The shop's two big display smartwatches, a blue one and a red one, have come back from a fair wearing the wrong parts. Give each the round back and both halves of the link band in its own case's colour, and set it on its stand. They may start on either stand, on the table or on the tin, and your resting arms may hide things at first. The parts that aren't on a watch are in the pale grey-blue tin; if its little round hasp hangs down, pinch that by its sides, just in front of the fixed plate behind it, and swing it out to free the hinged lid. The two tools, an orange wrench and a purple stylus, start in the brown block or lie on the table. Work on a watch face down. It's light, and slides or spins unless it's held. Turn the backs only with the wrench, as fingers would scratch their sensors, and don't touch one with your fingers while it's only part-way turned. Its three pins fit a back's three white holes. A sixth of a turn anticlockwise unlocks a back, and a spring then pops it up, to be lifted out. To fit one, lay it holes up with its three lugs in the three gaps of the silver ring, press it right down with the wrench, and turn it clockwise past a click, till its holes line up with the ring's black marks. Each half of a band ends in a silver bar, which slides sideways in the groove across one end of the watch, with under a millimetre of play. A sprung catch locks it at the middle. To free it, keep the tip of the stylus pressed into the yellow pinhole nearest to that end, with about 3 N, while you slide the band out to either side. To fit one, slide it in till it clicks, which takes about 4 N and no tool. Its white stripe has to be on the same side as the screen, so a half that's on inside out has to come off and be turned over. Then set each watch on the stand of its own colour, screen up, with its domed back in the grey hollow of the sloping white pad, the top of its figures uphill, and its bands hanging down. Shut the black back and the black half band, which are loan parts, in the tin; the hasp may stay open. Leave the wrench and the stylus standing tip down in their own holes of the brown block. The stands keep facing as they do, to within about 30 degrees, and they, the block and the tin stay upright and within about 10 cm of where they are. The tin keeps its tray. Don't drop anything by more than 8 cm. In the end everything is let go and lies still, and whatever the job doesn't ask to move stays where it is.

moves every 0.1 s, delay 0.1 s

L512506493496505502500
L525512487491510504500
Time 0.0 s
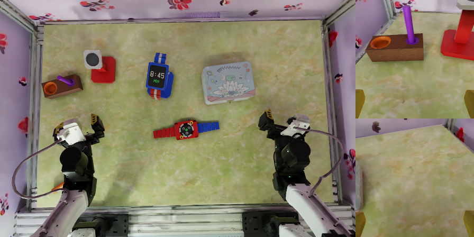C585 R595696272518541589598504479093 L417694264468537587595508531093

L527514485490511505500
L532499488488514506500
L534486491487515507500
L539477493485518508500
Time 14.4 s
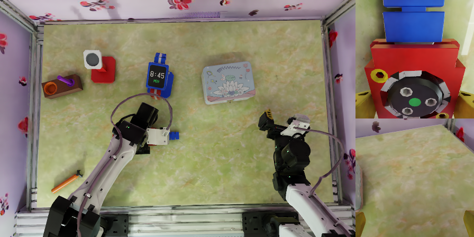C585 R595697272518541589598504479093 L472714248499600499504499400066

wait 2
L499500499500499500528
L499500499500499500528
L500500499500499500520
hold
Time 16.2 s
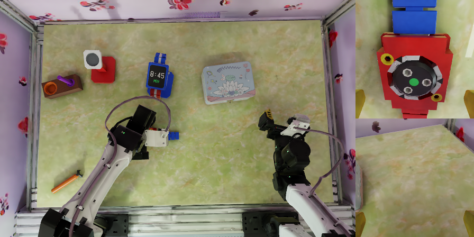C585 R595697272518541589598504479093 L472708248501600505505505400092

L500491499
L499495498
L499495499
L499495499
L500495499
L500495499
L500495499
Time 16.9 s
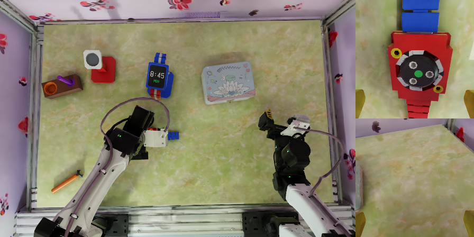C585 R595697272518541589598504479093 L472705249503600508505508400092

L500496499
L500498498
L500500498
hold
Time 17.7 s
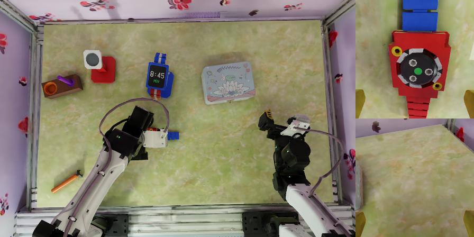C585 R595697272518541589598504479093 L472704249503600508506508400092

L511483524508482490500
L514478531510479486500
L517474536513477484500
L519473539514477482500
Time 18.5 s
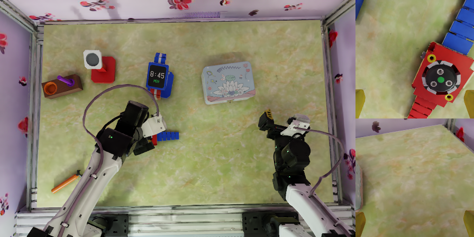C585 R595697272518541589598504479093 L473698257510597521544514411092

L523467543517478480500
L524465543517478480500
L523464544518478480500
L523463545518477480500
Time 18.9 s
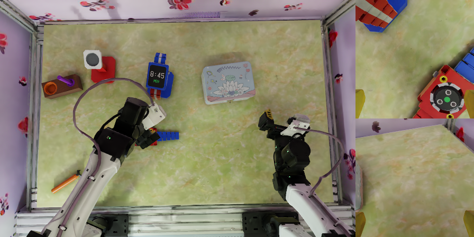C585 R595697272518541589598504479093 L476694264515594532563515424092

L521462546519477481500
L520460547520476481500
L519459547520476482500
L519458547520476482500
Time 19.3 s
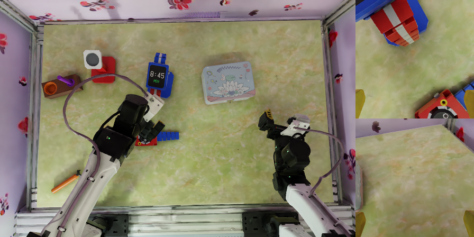C585 R595697272518541589598504479093 L478690270518589542581512442092

L519457547521476483500
L518459547521476483500
L518463545520476484500
L517468543519478484500
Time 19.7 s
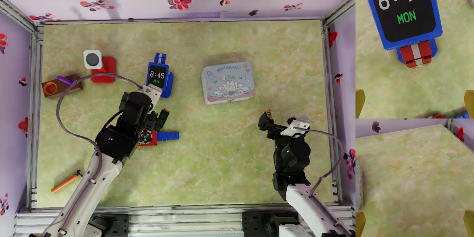C585 R595697272518541589598504479093 L480683278516582555592508462092

L515474538516483487500
L514484534514488490500
L513491532511492493500
L514495530510495495500
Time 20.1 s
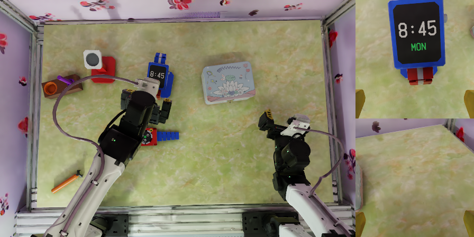C585 R595697272518541589598504479093 L481679282513576564597502477092

L515496530510497496500
L515495529510497496500
L515494529511498496500
L515492528511498496500
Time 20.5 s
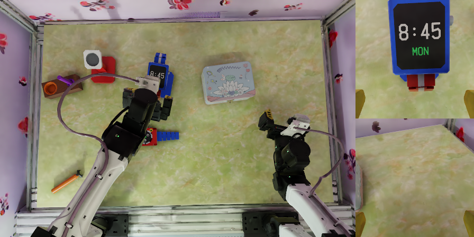C585 R595697272518541589598504479093 L482682284512576564598502480092

L514490526510498496500
L513490524510499496500
L513489523510499496500
L513490522510499496500
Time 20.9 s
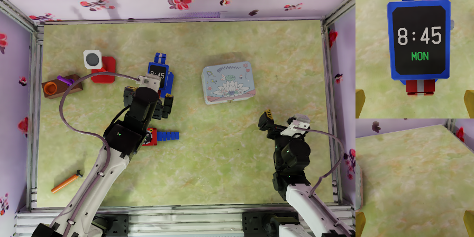C585 R595697272518541589598504479093 L482682286512575565598502480092

L513490522509499496500
L511490519508499497500
L508490515507499497500
L505490511506499497500
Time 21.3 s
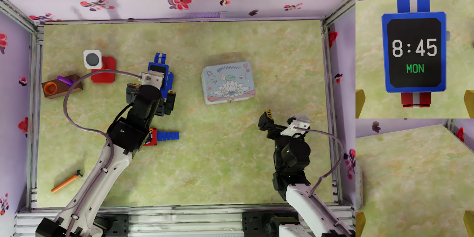C585 R595697272518541589598504479093 L484682289512573567598501481092

L503493507505500498500
L502496504
L501499502
hold
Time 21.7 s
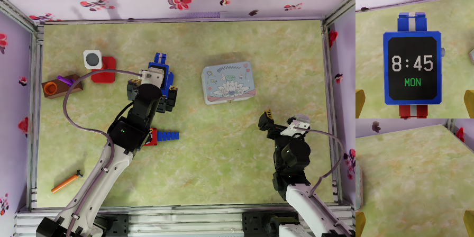C585 R595697272518541589598504479093 L486679292513569571598500482092

L499503498
L499503498
L499503498
L499503498
L499503498
L499503498
L499503498
L499503498
L498506504498499501500
L496509509
L496508509
L498505512
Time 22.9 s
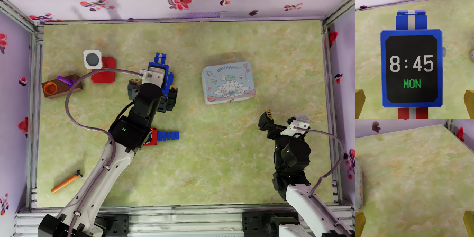C585 R595697272518541589598504479093 L486682292513570570598500482092

L499498514501498499500
L498495515
L498497514
L497498513
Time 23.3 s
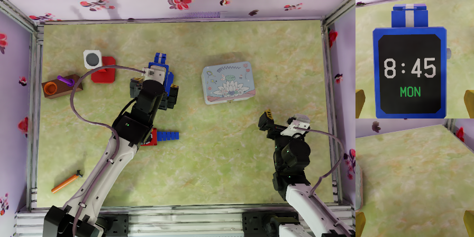C585 R595697272518541589598504479093 L486685294512571569598501482092

L498498513
L498497513501499499500
L499496514
L499495513
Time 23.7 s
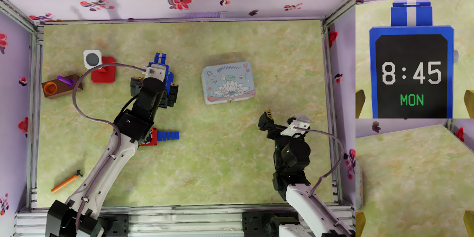C585 R595697272518541589598504479093 L486687296512572569598501483092

L499495510
L498494508
L498493507
L498492507
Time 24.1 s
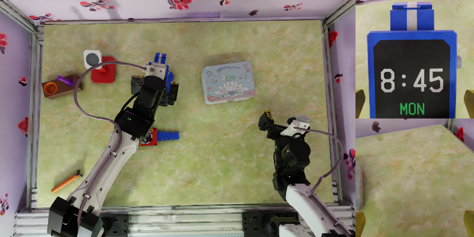C585 R595697272518541589598504479093 L486687297511572569599501483092

L498492507
L499494506
L500497503
hold
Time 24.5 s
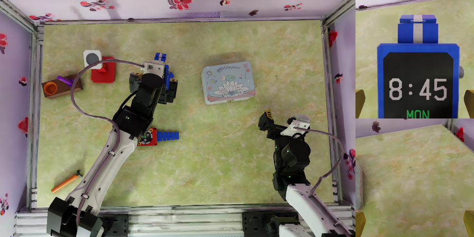C585 R595697272518541589598504479093 L485685299511570570599500484092

L502502499
hold
hold
hold
L501500500500500500460
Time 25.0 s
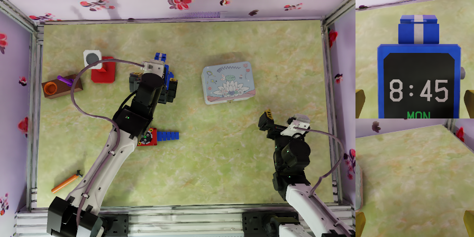C585 R595697272518541589598504479093 L485685299511570570599501484092

L501500500500500500460
L501500500500500500479
L499500500500499500487
L499500500500499500487
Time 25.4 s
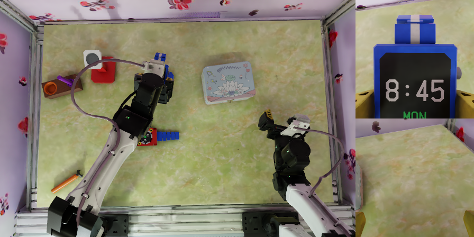C585 R595697272518541589598504479093 L486685299512570570599500483066

L500500500500499500487
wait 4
L501496498
L503492495501501500490
L502486495502500499490
L500479495503500499490
L501469496505500498490
L501459497508500497490
L499449498510500496490
L497438500512499495490
L497428501514499494490
L498423503515499493490
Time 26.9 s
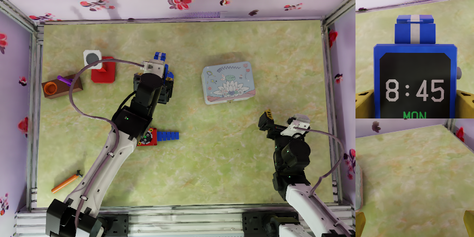C585 R595697272518541589598504479093 L486683299513569571599500483066

L499433502514499494490
L499446499511499495490
L498458497508499496490
L497463498508499497490
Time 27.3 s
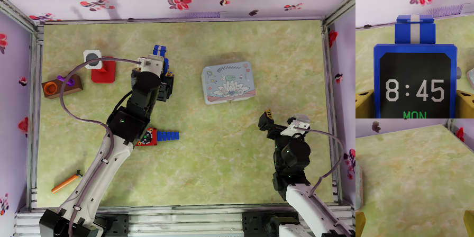C585 R595697272518541589598504479093 L486674300514564575599498483066

L497463498507499497490
L498463498508499497490
L498465498507499497490
L498470499506499497490
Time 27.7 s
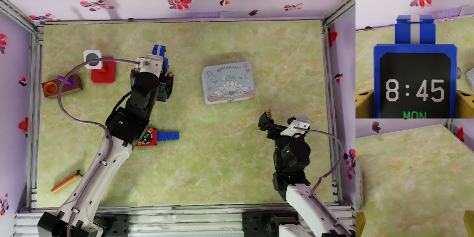C585 R595697272518541589598504479093 L486671300515563576599498483066

L498482500504500498490
L500495501
L501505501
L501507501
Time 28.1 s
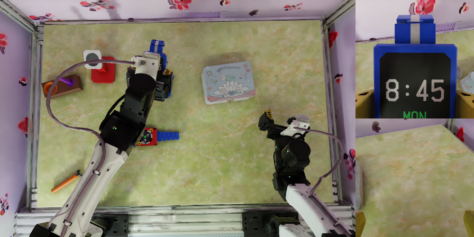C585 R595697272518541589598504479093 L486663299516558580599496483066

L501507501
L501507501
L501507501
L501507501
L501506501
L501506501
L501506501
R489504490498497504500 L507504492498501495490
R478508480496494508500 L513502483496503490490
R469511472494491512500 L518500475495504487490
R465497473492489515500 L515492470494505482490
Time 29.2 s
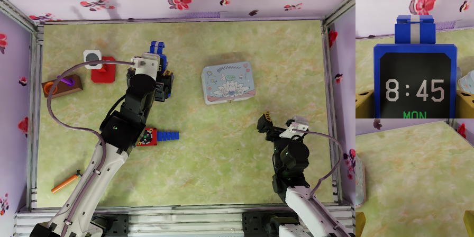C585 R593698269515543589598506481093 L486665298517560578599493484066

R465485476491488517500 L514479468496505479490
R471483480491489515500 L511472472498504480490
R469483482489488516500 L510471471497504479490
R466484481487487517500 L512476470496505478490
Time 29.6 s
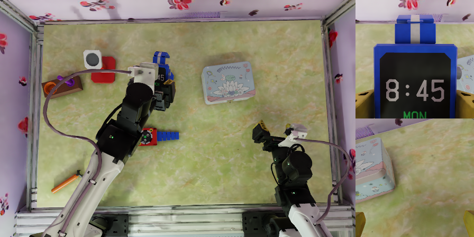C585 R585691262500547588598519490093 L489664291528561575596477483066

R469486482488488515500 L511483472495505480490
R467480480488488516500 L511482471495505479490
R466479479487487517500 L511478471496506478490
R469481481488488515500 L509478474497505480490
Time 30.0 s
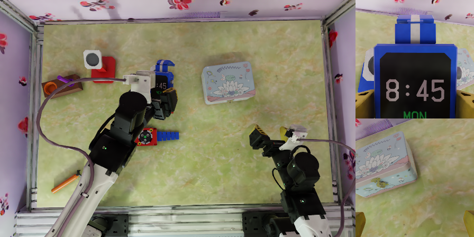C585 R577685258485554583595531497093 L492662284540559570590461482066

R468477479489488516500 L510475473497505479490
R466476477488487518500 L511474471497505477490
R470478479490488516500 L510478474497505480490
R468473479491487517500 L510477472497506478490
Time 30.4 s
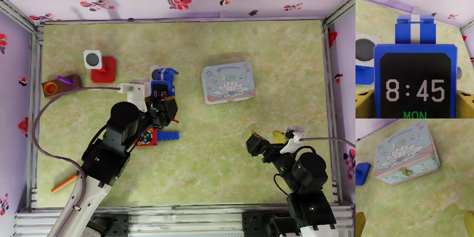C585 R569678254469558575589545503093 L494658277551555566582445483066

R466471476490486518500 L511475472497506477490
R470474479491488515500 L509478474498506480490
R468469478491487516500 L510475472497506479490
R466469476490486518500 L510473471497507477490
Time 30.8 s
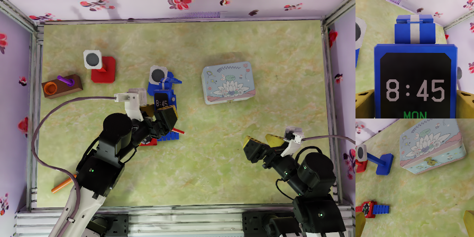C585 R562671250454558567582557507093 L496656270561549563571431485066

R471473478491488516500 L509476474498506480490
R469471477491487517500 L510475471497507478490
R467470475489486518500 L513474468497508477490
R471473478491488515500 L511477470498507480490
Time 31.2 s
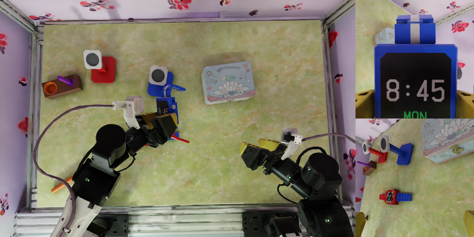C585 R555664245440555558572569510093 L498652264570541559558419487066

R470471478491487517500 L511475469498508479490
R468472476489486518500 L511472468498508477490
R473476479490488515500 L511476471498507480490
R470471478489487516500 L511474468498508479490
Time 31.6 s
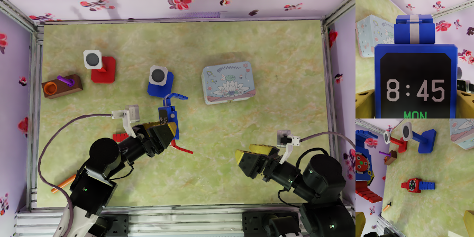C585 R547656241427549548560579512093 L499650257577530556542410491066

R469469477488486518500 L512472466498508478490
R473473480490487516500 L509476469499508481490
R473470479490487517500 L509475467498508480490
R471466479490486518500 L509473466498508478490
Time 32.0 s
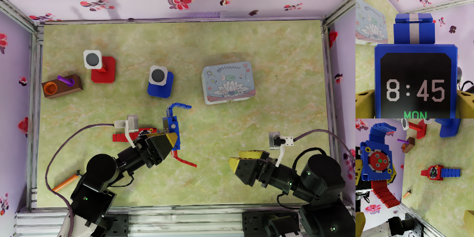C585 R540649236417542536548587510093 L501646250582519553526404494066

R474467483493488516500 L508477470499507481490
R472462483494487517500 L508476468498508479490
R472461484494487517500 L506474468499507479490
R474463485495488516500 L505477470499507481490
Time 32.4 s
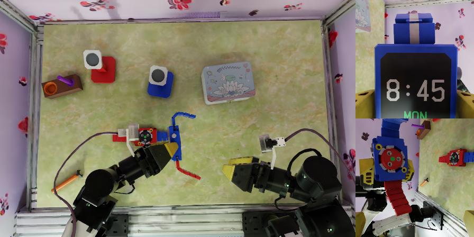C585 R533643231409533524535594504093 L503643244586508550509400499066

R474469488496489514500 L505478468499507480490
R475475491497491513500 L505479470499506479490
R477482493498492511500 L504484471499505481490
R480490496498494508500 L501485479501503486490
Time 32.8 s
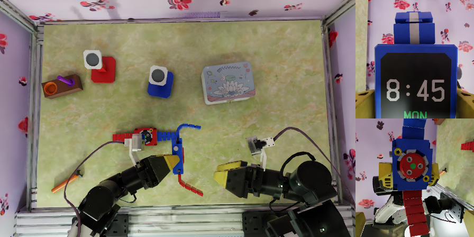C585 R525636228404522515523597502093 L506642236590496544493400504066

R484498497498496505500 L497485489503500490490
R486502498499497503500 L496487494504499492490
R488504499 L497491494504499494490
R489505501 L498495494503499496490
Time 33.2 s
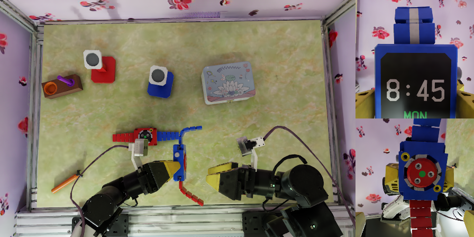C585 R520635226402518510518598502093 L507640233590489543486401505066

R490506502 L498498495502499497490
R490506503 L498500496502499498490
R492505503 L498500496
R495504503 L499499496
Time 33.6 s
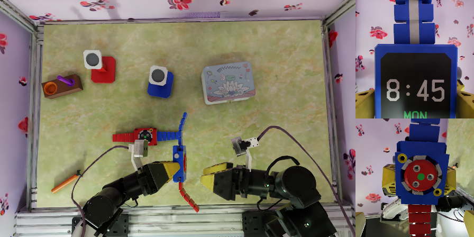C585 R517636226402517510517598502093 L507640233589487543484401504066

R497504502 L499499496
R498504502 L499499496
R498504501 L498499496
R498504501 L498499497
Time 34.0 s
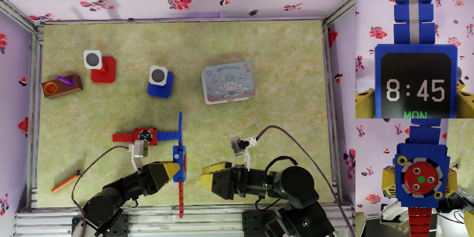C585 R517636227402517510517598502093 L507640232589487543484401504066

R498504501 L499499497
R499502501 L499497498
L499496498
L499497499
